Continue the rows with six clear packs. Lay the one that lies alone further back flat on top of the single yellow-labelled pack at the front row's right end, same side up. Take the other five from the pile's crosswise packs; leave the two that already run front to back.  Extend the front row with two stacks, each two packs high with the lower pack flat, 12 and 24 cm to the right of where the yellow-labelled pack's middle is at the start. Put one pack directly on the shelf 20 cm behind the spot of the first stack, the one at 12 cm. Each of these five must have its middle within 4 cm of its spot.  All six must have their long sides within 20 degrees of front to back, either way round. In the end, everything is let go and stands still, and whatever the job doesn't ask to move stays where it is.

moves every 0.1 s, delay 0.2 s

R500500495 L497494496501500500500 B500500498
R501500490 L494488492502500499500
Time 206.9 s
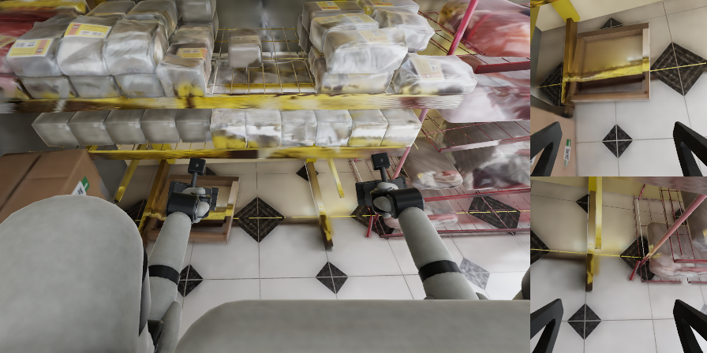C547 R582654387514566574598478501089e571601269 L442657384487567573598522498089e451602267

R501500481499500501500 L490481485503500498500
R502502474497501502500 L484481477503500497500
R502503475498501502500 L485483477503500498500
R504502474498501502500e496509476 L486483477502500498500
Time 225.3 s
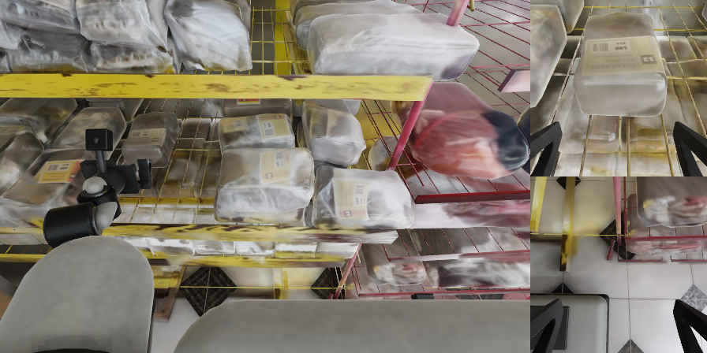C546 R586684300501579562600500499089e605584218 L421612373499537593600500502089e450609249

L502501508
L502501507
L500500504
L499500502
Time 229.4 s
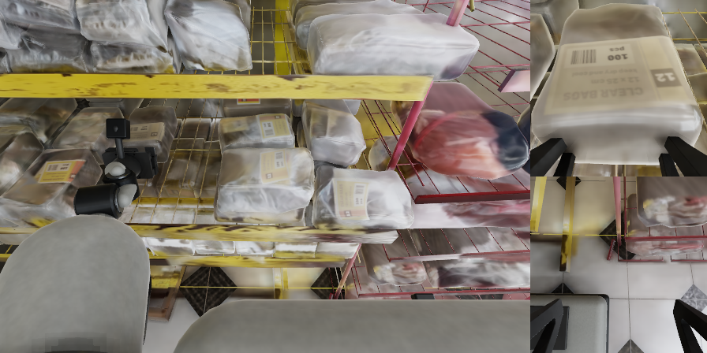C546 R586684300501579562600500499089e605584218 L422615388497534594600501503060e447607260

L499488502503500500490
L499488502
L500491502
L500494501
L500496501
L500497501
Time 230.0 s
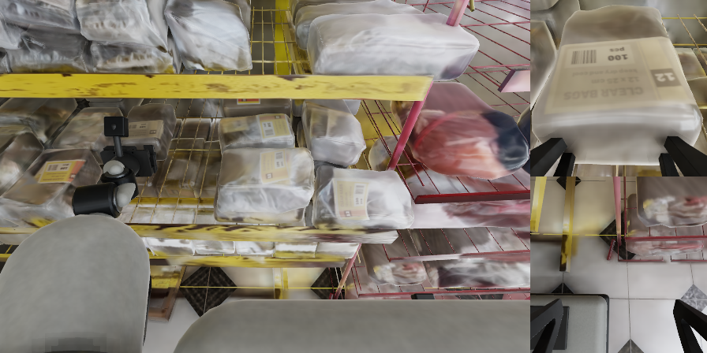C546 R586684300501579562600500499089e605584218 L422613388497533595600501503060e447607260

hold
hold
hold
hold
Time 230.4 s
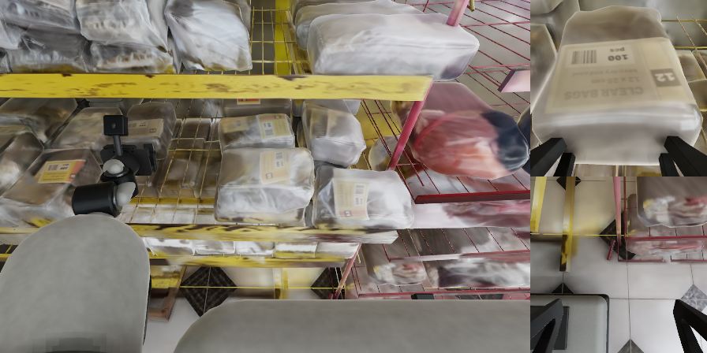C546 R586684300501579562600500499089e605584218 L422612388497532595600501502060e447607260

L499496493
L499493487500501500490
L499490475500502500490
L500492467499503499490
L500495469
L498495470499502500490
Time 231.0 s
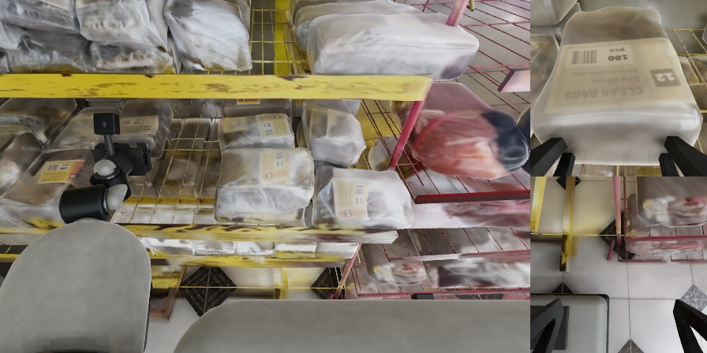C546 R586684300501579562600500499089e605584218 L421606381499529596600500501060e448607255

L497492468
L494490466
L494490467
L493490468
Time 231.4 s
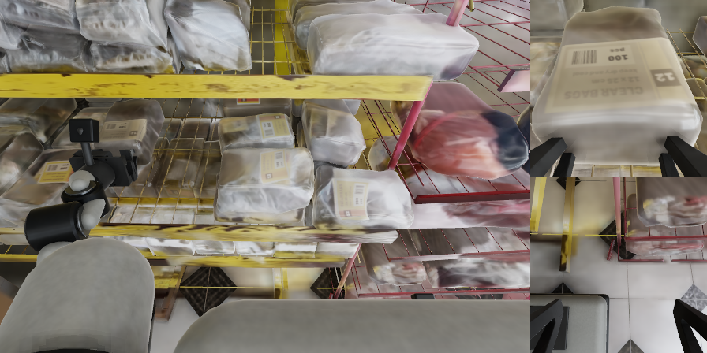C546 R586684300501579562600500499089e605584218 L418600369500528596600501500060e449608245

L489490467e497495477
L488491468e497494477
L487493469497501499490
L488492472
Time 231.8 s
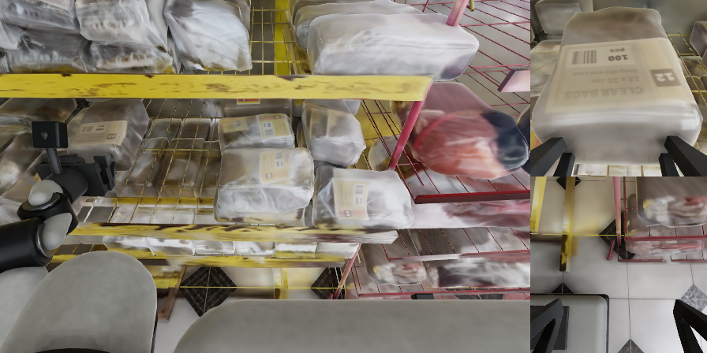C546 R586684300501579562600500499089e605584218 L413593357500528596600500500060e449607238

L482495476
L475498478
L473502482e489490487
L470503487e484488489
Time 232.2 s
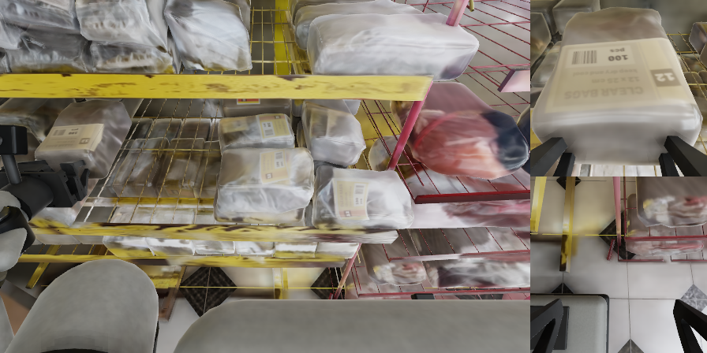C546 R586684300501579562600500499089e605584218 L406588347501528596600500499060e447605233

L469504491
L463504491
L464505493
L469504496
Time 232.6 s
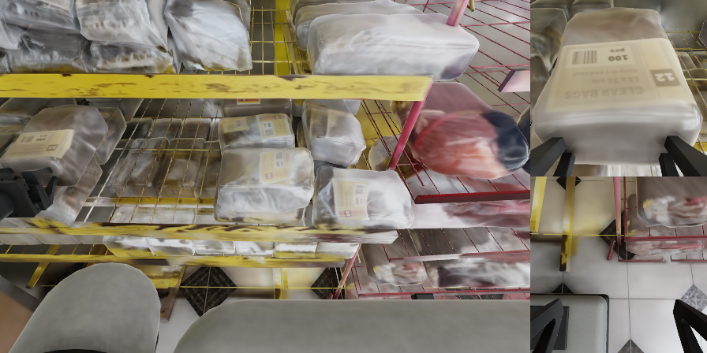C546 R586684300501579562600500499089e605584218 L393589343501529596600499499060e443602231

L474503497
L483502497
L488506498
L489508499498501501490
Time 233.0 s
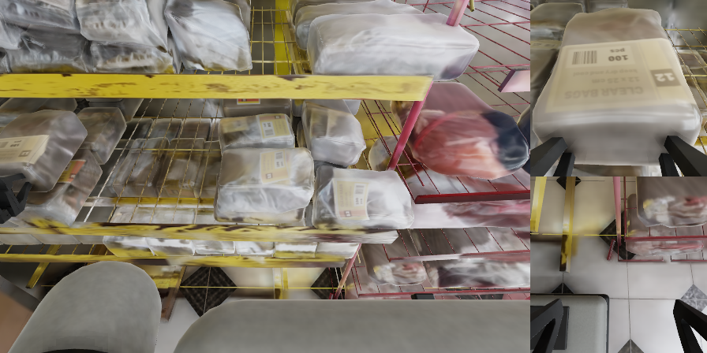C546 R586684300501579562600500499089e605584218 L384590342501529596600499499060e439600232

L490511500497501500490
L495513500497500500490
L499511500497500500490
L500511499
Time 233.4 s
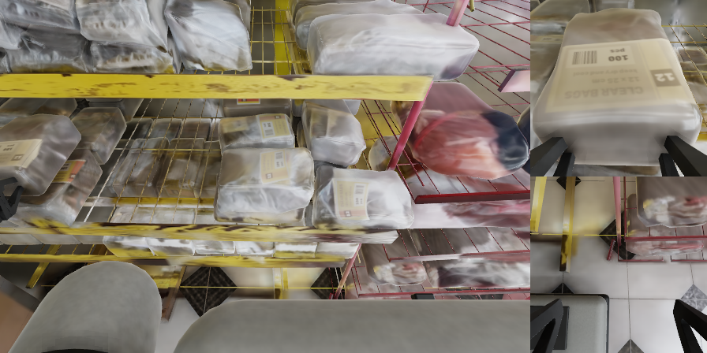C546 R586684300501579562600500499089e605584218 L380592342501530595600500499060e437599232

L499511498497500500490
L499512499497500500490
L498511498497500499490
L498509497497500499514
